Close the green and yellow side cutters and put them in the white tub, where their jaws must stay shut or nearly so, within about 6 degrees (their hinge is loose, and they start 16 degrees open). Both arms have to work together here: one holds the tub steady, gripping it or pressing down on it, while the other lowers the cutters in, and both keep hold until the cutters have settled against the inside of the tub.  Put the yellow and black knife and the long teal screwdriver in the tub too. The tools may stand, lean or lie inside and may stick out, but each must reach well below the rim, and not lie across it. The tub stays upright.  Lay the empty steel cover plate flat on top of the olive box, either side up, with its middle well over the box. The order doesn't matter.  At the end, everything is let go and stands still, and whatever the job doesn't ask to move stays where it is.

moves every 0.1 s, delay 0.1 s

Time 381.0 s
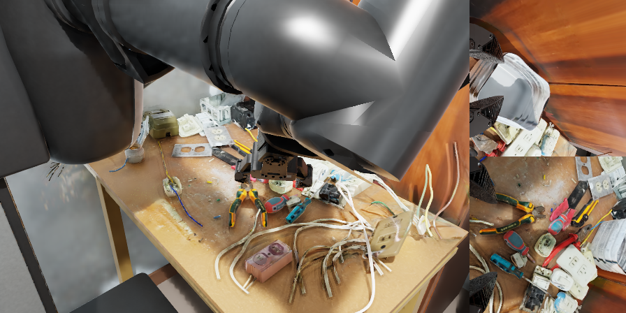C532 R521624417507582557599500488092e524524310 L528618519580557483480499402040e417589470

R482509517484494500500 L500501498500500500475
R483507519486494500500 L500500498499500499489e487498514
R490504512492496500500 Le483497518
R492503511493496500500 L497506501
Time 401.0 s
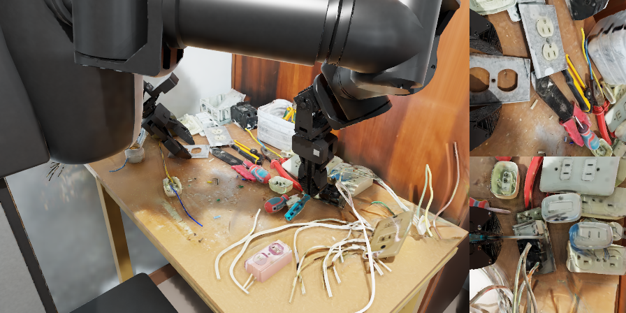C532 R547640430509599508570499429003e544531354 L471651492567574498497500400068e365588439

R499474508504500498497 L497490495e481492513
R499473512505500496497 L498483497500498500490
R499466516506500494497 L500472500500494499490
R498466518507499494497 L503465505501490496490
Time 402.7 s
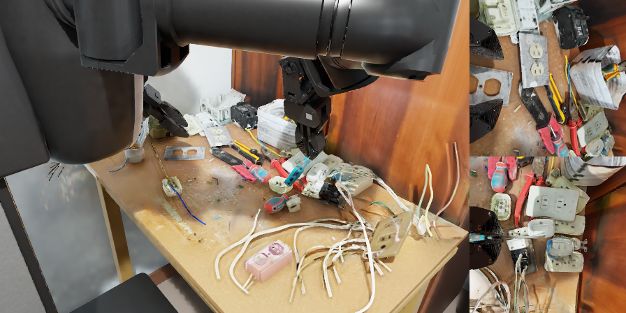C532 R546620437520596520570500429003e543525347 L468635495569571511515501401056e363585434

L493518489499510504500e516502481
L493515489498507503500e511501487
L497508495498503501500e506501494
L499503499
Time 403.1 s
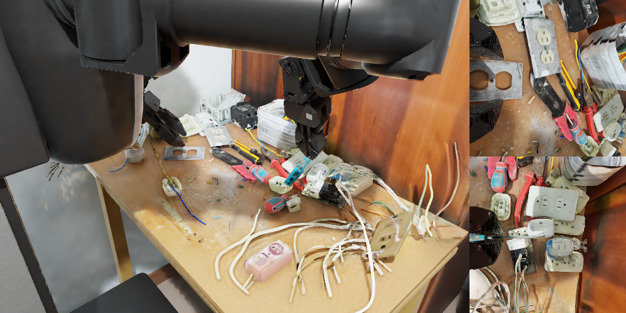C532 R546620437520596520570500429003e543525347 L466640491567574502503500400056e367586427

hold
hold
hold
L501507500500500500532
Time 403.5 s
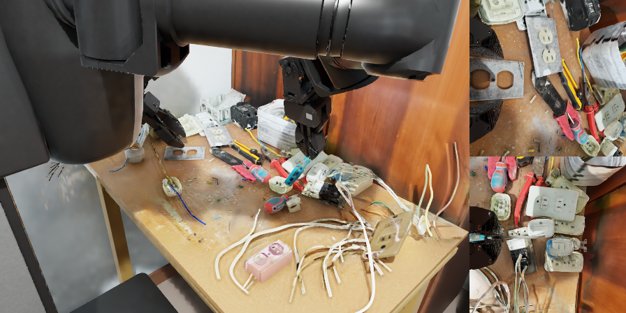C532 R546620438520596520570500429003e543525347 L466641491567574502503500400056e368586427

L502514500500500500532
L502518499500500501525e491500513
L502516499500500501510e487499518
L501510498
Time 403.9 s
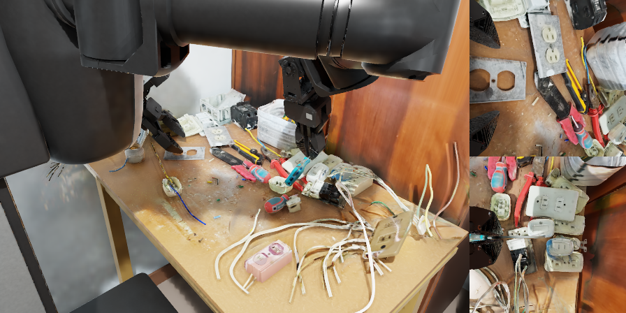C532 R546620438520596520570500429003e543525347 L467646491567574502503500400087e367586429

L501508498
L502508500e490498514
L501508500e487498518
L499508500
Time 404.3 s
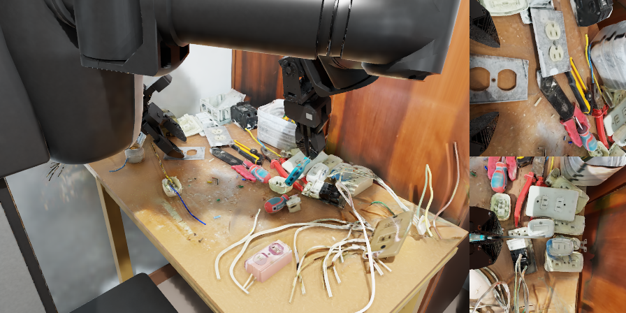C532 R546620438520596520570500429003e543525347 L468649491567574502503500400088e364586434

L500508498
L501508498e491498513
L501506499e489497517
L499504500500501500467
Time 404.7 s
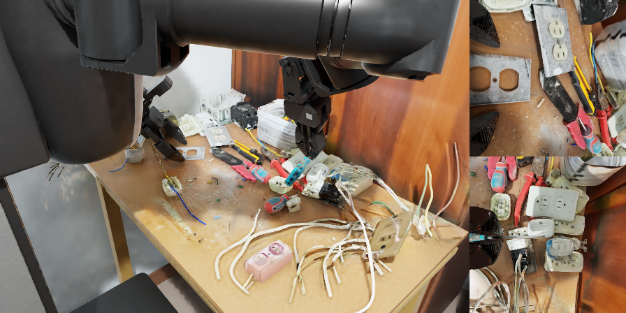C532 R546620438520596520570500429003e543525347 L468652491567574502503500400088e361585438

L500501499500501500467
L498502500500500501472
L494504500500500502485
L494505500500500502488
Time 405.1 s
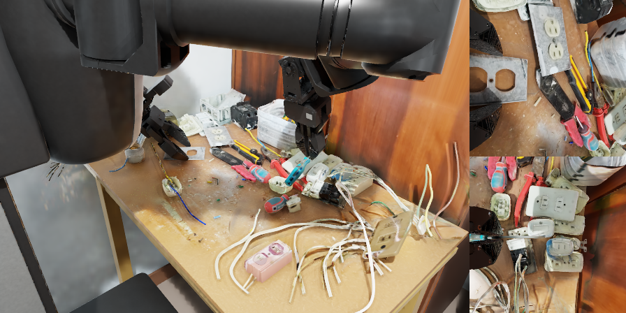C532 R546620438520596520570500429003e543525347 L469651491568573501502500400068e360585440

L494505500500500502488
L495505500500499502488
L495505500
L495505500
L495505500
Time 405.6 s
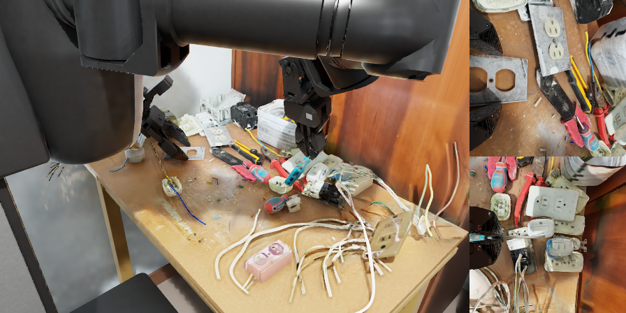C532 R546620438520596520570500429003e543525347 L469651491568573502502500400068e360585440

L495505500
L495505500
L495505500
L495505500
L495505500
L495492500499498501490
L495479500499496501490
L498467503500493499490
L501464505501490498490e496497497
L499467509501486497490e499498492
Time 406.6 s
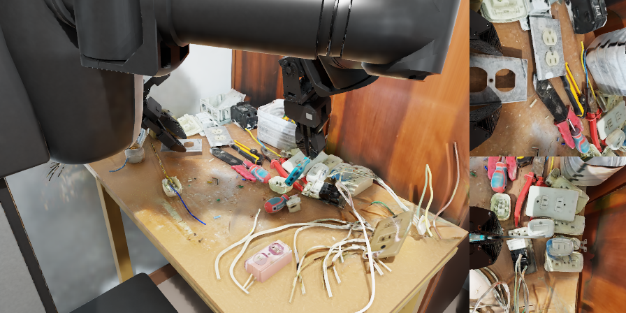C532 R546620438520596520570500429003e543525347 L467643492567574507511499401068e360585437

L499469510501484496490
L499477508500486496490
L500482506500489497490e504500490
L499491504500494499490e499499500
